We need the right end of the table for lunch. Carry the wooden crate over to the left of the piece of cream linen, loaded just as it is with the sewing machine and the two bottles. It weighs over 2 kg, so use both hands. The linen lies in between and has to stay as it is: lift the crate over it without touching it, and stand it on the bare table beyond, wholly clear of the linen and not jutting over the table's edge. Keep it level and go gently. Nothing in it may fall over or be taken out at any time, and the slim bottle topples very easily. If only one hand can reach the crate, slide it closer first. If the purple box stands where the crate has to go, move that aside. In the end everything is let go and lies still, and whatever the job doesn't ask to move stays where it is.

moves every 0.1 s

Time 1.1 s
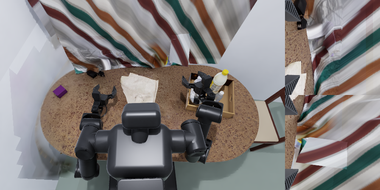C562 R574734416469528591595501532108e572760292 L432767415511526596599502488108e421761268

R503500499500500500460
R505499499499501500460
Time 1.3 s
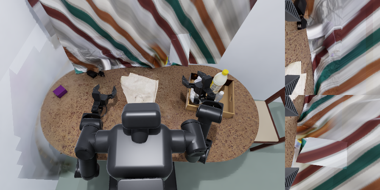C562 R574734416469529591595501532096e573759292 L432767415511526596599502488108e421761268

R511498497499502500460
R515496496499502500460e514496499
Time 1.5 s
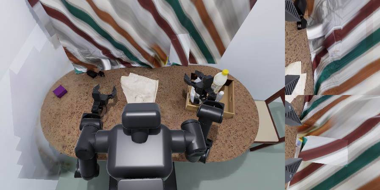C562 R576734415470529591595501531067e574759292 L432767415511526596599502488108e421761268

R522495494498502500469e519494499
R529496492497503499479
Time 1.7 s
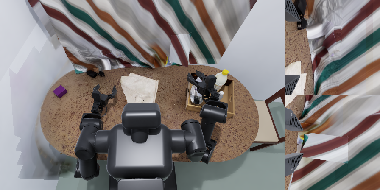C562 R581733414471531591596502530048e578758292 L432767415511526596599502488108e421761268

R533494492497504500490
R535494491497505500500
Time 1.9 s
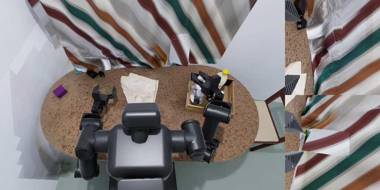C562 R588732412474533591596502527042e581757293 L432767415511526596599502488108e421761268

R537493491497505500500
R536493491496504500500
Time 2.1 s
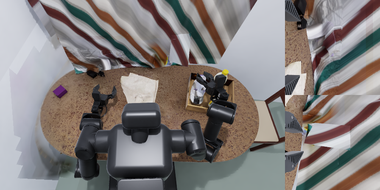C562 R595731411477536590597503524042e585755294 L432767415511526596599502488108e421761268

R536492491496504499500e525487501
R536491490497505499500
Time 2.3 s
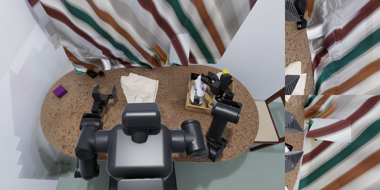C562 R601729409479538590598503521042e590752295 L432767415511526596599502488108e421761268

R537493490497505500500
R536494490497504500500
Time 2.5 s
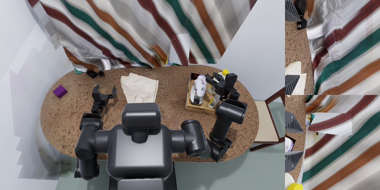C562 R609728407482541590598503518042e594750295 L432767415511526596599502488108e421761268

R536493490496504500500
R536494490496505500500
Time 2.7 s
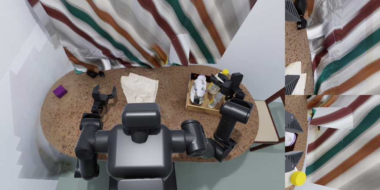C562 R616727406485543589599504515042e598747295 L432767415511526596599502488108e421761268

R536494491497505500500
R536495491496505500500
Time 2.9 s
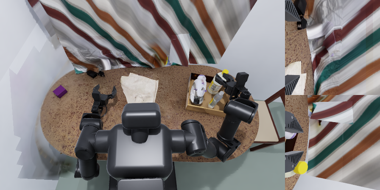C562 R623726404488545588599504512042e602744295 L432767415511526596599502488108e421761268

R536499491495505500500e520482493
R536500492496505499500e518483492
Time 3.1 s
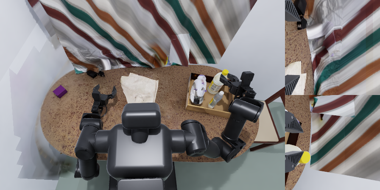C562 R630726403491548587600504509042e606741294 L432767415511526596599502488108e421761268

R536504493495506500500
R535507495495506500500
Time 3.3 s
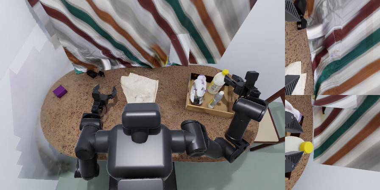C562 R637727402494551586600504504042e608738294 L432767415511526596599502488108e421761268

R535510497495506500500
R535512497494506500500
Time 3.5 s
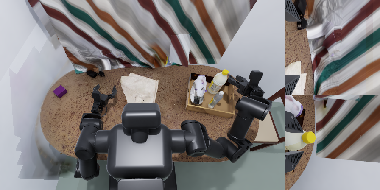C562 R644729402498554584600504500042e611735294 L432767415511526596599502488108e421761268

R535513498494506500500
R534514498494506499500
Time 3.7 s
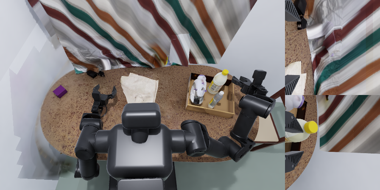C562 R651731402502557582600503496042e613733294 L432767415511526596599502488108e421761268

R530517499494506500500
R527519501495506500500
